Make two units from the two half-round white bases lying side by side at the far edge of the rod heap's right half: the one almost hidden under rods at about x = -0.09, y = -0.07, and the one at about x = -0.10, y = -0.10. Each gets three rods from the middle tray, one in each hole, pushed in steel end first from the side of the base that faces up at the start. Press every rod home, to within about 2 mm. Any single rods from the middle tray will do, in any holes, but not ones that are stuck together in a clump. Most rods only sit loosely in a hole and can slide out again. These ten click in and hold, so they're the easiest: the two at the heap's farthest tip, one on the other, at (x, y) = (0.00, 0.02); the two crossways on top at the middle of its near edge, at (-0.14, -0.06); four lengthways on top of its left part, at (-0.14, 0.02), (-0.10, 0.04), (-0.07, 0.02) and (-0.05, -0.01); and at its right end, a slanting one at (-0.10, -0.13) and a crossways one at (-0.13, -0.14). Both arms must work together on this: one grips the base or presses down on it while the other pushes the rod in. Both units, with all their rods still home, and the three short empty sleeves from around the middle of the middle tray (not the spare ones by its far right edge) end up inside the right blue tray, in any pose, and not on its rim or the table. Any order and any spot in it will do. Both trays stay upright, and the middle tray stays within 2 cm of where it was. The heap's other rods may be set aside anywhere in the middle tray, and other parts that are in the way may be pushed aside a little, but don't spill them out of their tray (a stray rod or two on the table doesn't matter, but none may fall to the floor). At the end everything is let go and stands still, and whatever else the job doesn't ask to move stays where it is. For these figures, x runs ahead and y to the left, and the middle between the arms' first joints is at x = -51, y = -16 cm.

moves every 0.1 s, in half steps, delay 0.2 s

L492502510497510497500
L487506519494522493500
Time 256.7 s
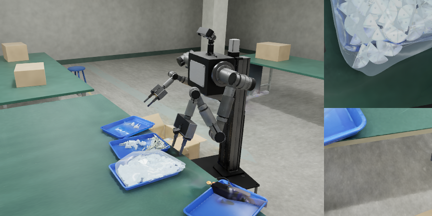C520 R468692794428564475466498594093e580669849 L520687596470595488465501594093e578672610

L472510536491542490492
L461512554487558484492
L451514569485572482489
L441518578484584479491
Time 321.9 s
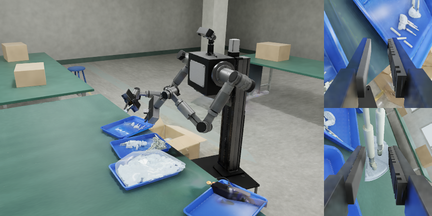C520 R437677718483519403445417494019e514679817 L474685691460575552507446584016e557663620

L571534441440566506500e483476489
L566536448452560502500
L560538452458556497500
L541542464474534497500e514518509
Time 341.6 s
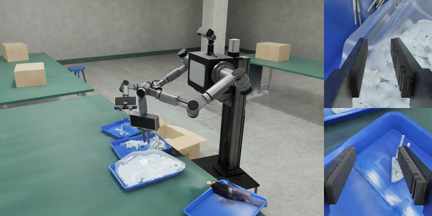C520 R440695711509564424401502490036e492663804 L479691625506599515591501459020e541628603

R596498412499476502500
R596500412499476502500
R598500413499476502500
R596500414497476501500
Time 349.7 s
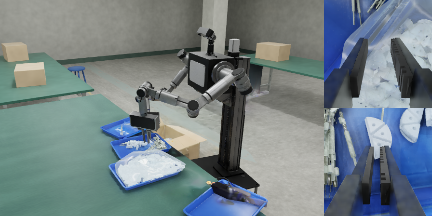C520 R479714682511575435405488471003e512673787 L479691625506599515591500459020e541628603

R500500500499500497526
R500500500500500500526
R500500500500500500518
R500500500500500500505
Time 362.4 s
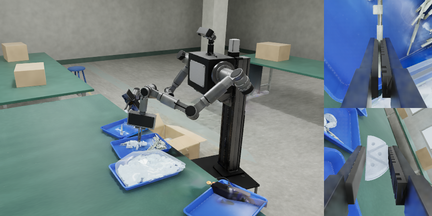C520 R439677717485518403445417493019e515679814 L467697642487599505598514487002e540640618

L487472582552428492499
L488472583554432486499
L488470585556434480499
L488472583558438477499
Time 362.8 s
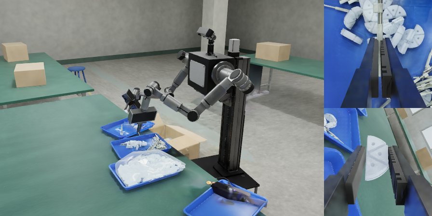C520 R439677717485518403445417493019e515679814 L463690662476590536585501553002e544650626

L488470585561442473499
L488470585561444467498
L488468585563448462498
L488470585564452460499
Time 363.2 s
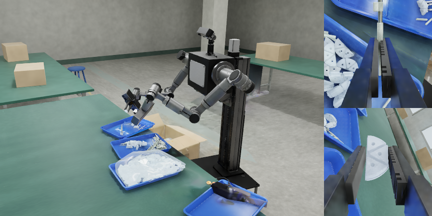C520 R439677717485518403445417493019e515679814 L460683680469573560547457577002e548655639

L490470586563458455499
L490468584565464451499
L488466583566468448499
L487466582567472446499
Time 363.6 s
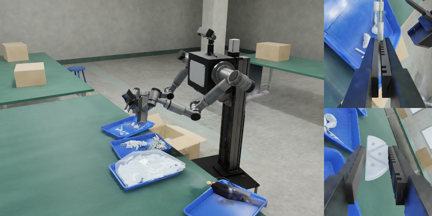C520 R439677717485518403445417493019e515679814 L458676698464550579499415553002e550657653

L484468577559480451499e504498518
L483472575553486455499e502498507
L479492558534492472499
L473504545516498487499
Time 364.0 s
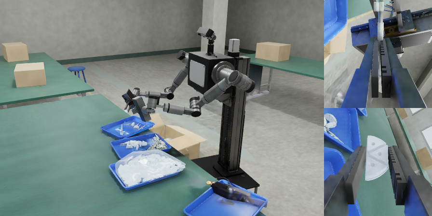C520 R439677717485518403445417493019e515679814 L454669715463524590457410506002e551655661

L478506530507500494499
L485504518e490496481
L490502511e496504482
L493502506
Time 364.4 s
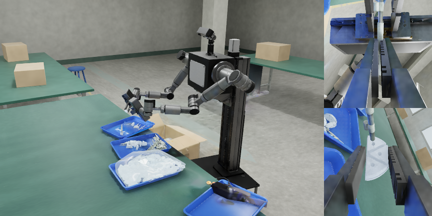C520 R439677717485518403445417493019e515679814 L450670724463516591448415494002e549652661

hold
hold
hold
hold
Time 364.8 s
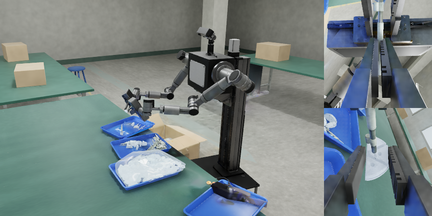C520 R439677717485518403445417493019e515679814 L449670725463516591448415494002e548651658

L495506502499498497499
L489510507
L485510499500498500498
L483508487e490496475
L483508487e488492470
L485508490
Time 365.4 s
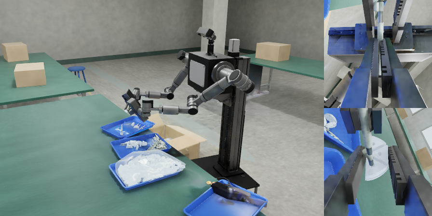C520 R439677717485518403445416493019e515679814 L447672726462517591447416494003e546650657

L485508490
L486506491
L488504491e490488486
L489502494e495494490
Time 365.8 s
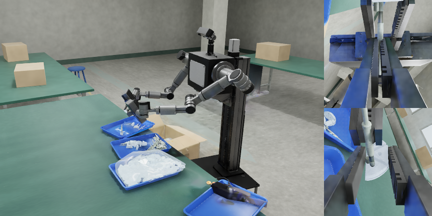C520 R438677717484518403445417493019e515679814 L444674724463516591447415494003e542646651

L498500499e509514505
L505500504e520530516
L507502505
L506500502
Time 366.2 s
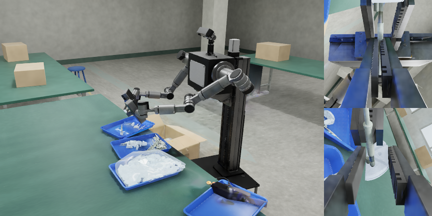C520 R437677717484518403446416493019e515679814 L444674724463516591447415494003e541644650

hold
hold
hold
hold
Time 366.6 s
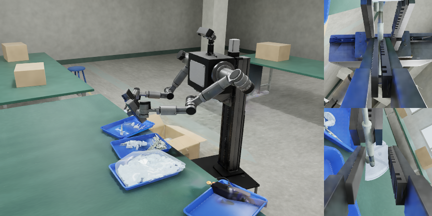C520 R438677717484518403446416493019e515679814 L444673724462517591447415493003e543648651

L502500501498500499514
L503498503498500499508
L503500503
hold
L506496485
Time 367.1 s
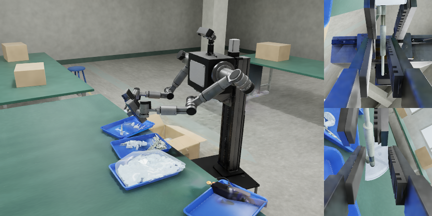C520 R438676717484518403446416493019e515679814 L444674724461518591447415494011e544649651

L511494470
L525498443489502507500
L535498423482504515500
L537518424460514534500e522534453
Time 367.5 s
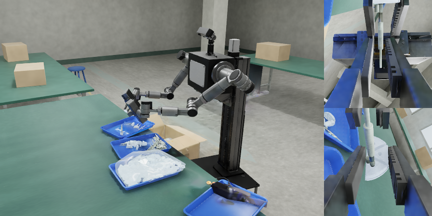C520 R438676717484518403446416493019e515679814 L445673721461517591447415494011e545651651

L531530428441524551500e510520444
L529532428438530554500
L527530427438534552500
L526528429440540548504
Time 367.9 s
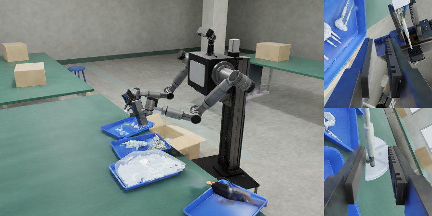C520 R438676717484518403446416493019e515679814 L453677703465537586477408531011e550658641

L527528427440544546500
L527528427444550543500
L530530426445554539500
L529528428446558536500
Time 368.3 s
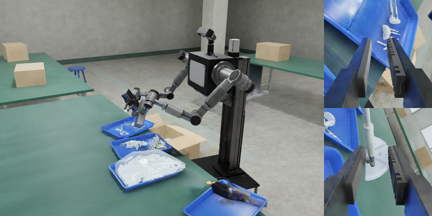C520 R438676717484518403446416493019e515679814 L459682690471560575520427566014e548656630

L529532428448560532500
L529528428451564529506
L529528428452568525506
L528526429454572519500
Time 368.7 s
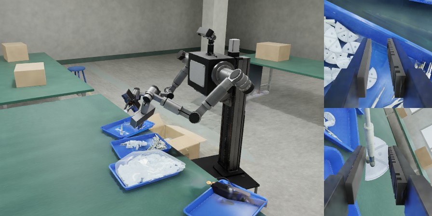C520 R438676717484518403446416493019e515679814 L466690672482582554572474564016e545648619

L529526428457572514500
L527526427460574511500
L527526427461576507500
L524530434468568501505
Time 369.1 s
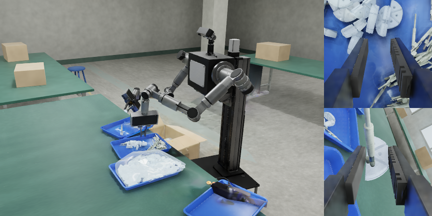C520 R438676717484518403446416493019e515679814 L472697656493595530598502518019e542641613

L520532441472560496505
L509538463484538498500e500508513
L501544481494516500500e505524515
L501538492498506499500
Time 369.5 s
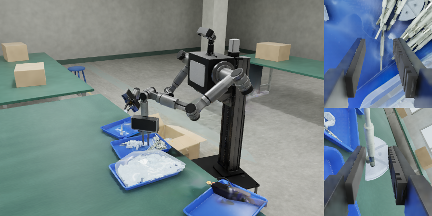C520 R438676717484518403446416493019e515679814 L477704642502600508595501469024e540636612

L499524497
L498514499
L500508500
hold
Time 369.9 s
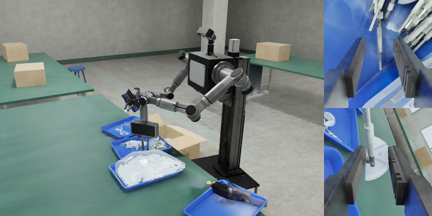C520 R438676717484518403446416493019e515679814 L477711639502600507593500464024e541639613

hold
hold
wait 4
L498510493497496501488
L499522485496490500488
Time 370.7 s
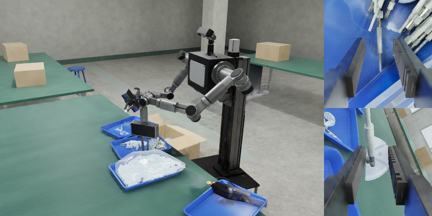C520 R438676717484518403446416493019e515679814 L477712639502600507593500464024e541639613

L498522493498494499494
L499520504
L501514503
L501510503
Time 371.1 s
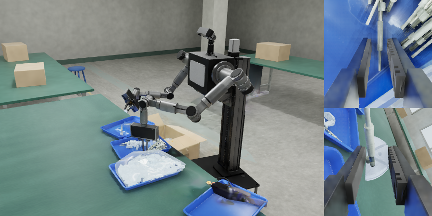C520 R438676717484518403446416493019e515679814 L476715638501600505595500468014e541640614

L504506501e504512508
Le504510506
hold
hold
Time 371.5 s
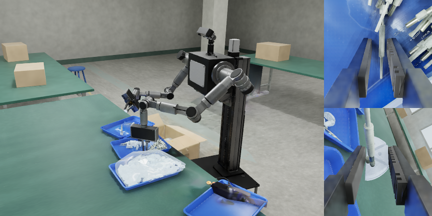C520 R438676717484518403446416493019e515679814 L476716638501600505595500468013e542641615

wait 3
L501500498
L504500495
L503500497500500500487
L501500498500500500487
hold
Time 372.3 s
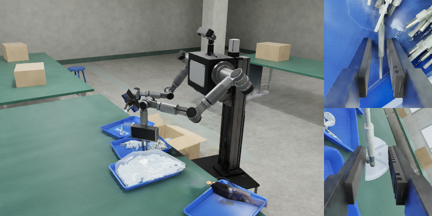C520 R438676717484518403446416493019e515679814 L477716638502600505595500468009e542642615

hold
hold
hold
hold
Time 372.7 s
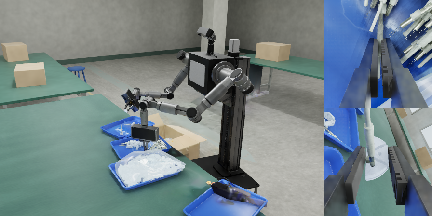C520 R438676717484518403446416493019e515679814 L477717638502600505595500467003e542642615

L497498501494506504498
L494494504489514507498
L492494499485518505498
L489492494483520506498
L487490489481520510498e506518513
L487492484483520511498e510524512
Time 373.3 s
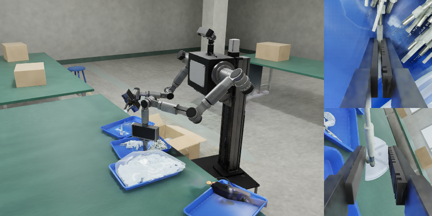C520 R438676717484518403446416493019e515679814 L476716638499600498591500459003e542642615

L490482486489514507498
L492466486492508504498
L496470492
L499478497e500506511
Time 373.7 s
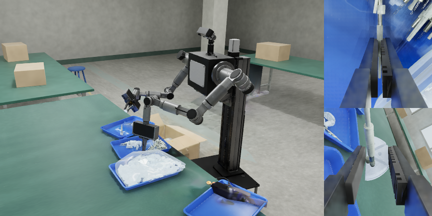C520 R438676717484518403446416493019e515679814 L473713635491599487584500446003e543645617

L500486500e501510513
L501492503
L500496500
hold
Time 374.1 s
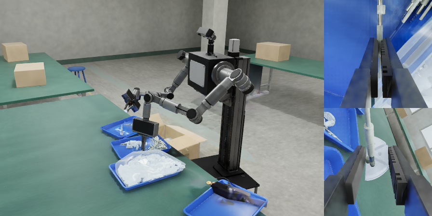C520 R438676717484518403446416493019e515679814 L473708634490598485584500446003e543645618

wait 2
L499484502
L501472503
L496460522513478505498
L493452542524458511498
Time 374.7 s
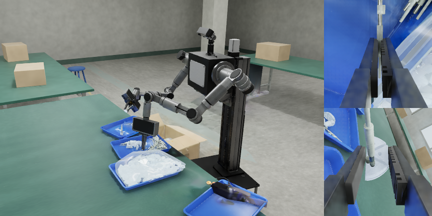C520 R438676717484518403446416493019e515679814 L473706634490598485584500445003e543645618

L486460556533442514498
L479468569541430517498
L481472574545428510498
L484474573549428505498
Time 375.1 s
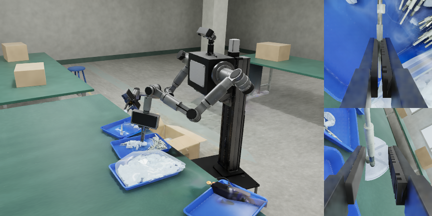C520 R438676717484518403446416493019e515679814 L471697644484599501597516481003e543646621

L484472573551430502498
L483472575552432498498
L483472575555434490498
L484472573556436487498
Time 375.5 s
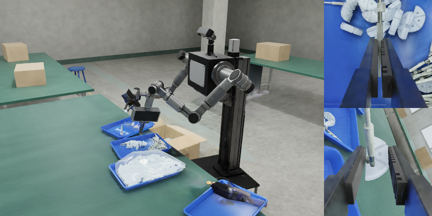C520 R438676717484518403446416493019e515679814 L467690660473593526590515542003e546654630

L483470575556440482498
L482470577560442477498
L483472575561444473498
L486474574562448470498
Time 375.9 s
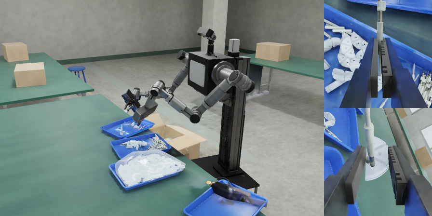C520 R438676717484518403446416493019e515679814 L463684676465580549558478578003e549657644

L485470575564452466498
L482468577565456462498
L482466577565460458498e510498529
L483466575565464456498e512504519
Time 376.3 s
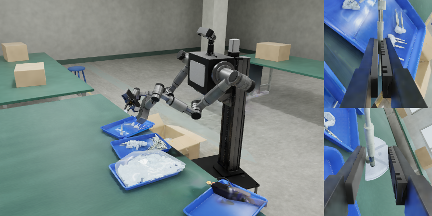C520 R438676717484518403446416493019e515679814 L459677692459561568515431571003e552657658

L483468570563470455498
Re500500500 L491482541537486475498e504500508
L492482540538486473498e508506503
Re500500500 L491486529529488479498e506506500
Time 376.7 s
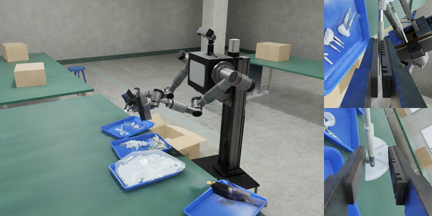C520 R438676717484518403446416493019e515679814 L455671707457540581475408532003e554656665

L491488537527492478498
Re500500500 L492494527521494482498e498502493
L489488536529494479498e499504491
L478500541525494477498
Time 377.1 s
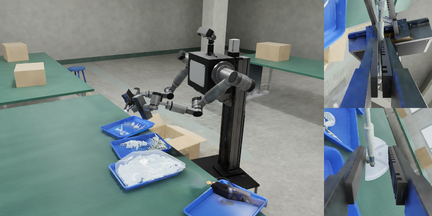C520 R438676717484518403446416493019e515679814 L453668714456528585458410508003e555656665

L473506539512498490498
L478506526
L485504518e493506474
L491502512e498512470
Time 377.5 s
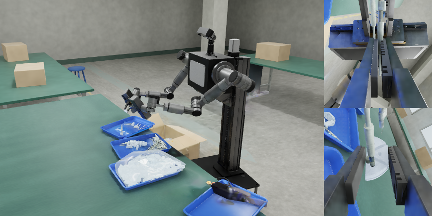C520 R438676717484518403446416493019e515679814 L449669722456522587447415495003e553655664

L496504505
L497502501
hold
hold
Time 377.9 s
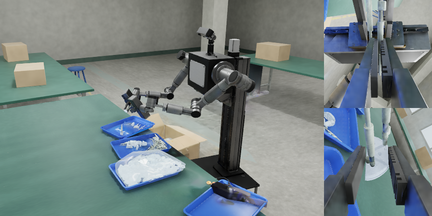C520 R438676717484518403446416493019e515679814 L447669724456521587447415494003e552656660

hold
L495508496
L489514494
L486512491
L485512490e483492466
L481510489e482490463
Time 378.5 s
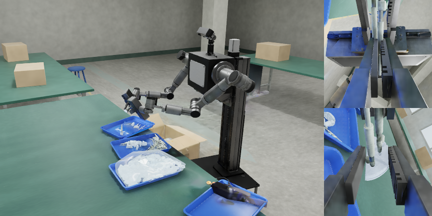C520 R438677717484518403446416493019e515679814 L446671724457521588447415494003e550655658

L481510487
L483508487
R503498499 L486506491
R504496500 L494504493
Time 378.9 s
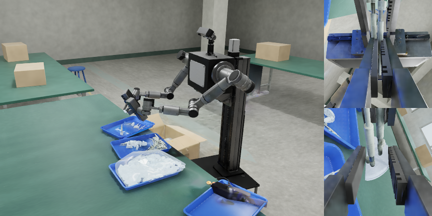C520 R437677718483519403445416493019e515679814 L444672724458520589447415494003e547653654

L505498504
L506500502e504510489
L504500501e502508484
hold
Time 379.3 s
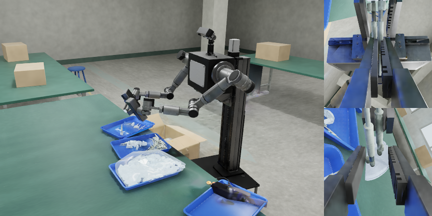C520 R437677718483518403446416494019e515679814 L444672723457521588447415494003e547653653

hold
hold
hold
L501500498501502498514
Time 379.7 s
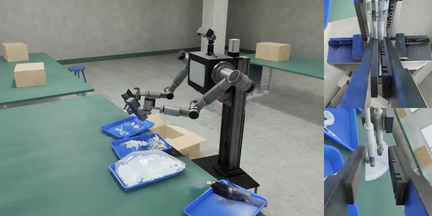C520 R437676718484518403446416494019e515679814 L444672723457521588448415494003e548654652

L501498498501502498508
hold
hold
L507498486
L515496471
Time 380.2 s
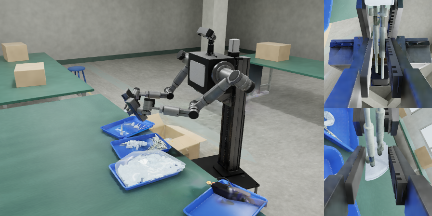C520 R437676718484518403446416494019e515679814 L444672722457521588447415494012e548655651

L528500446494498493500
L539502423488496485500
L552530412469490463500e520526458
L559552411452486444500e497502461
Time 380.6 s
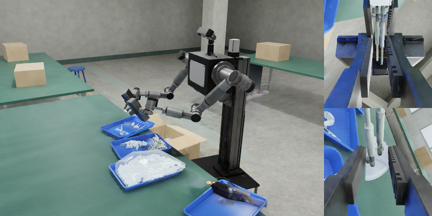C520 R437676718484518403446416494019e515679814 L448671713457525587444417496012e551658648

L560558407449480443504
L558558406448474445500
L559558409447472446506
L560554411446470450500
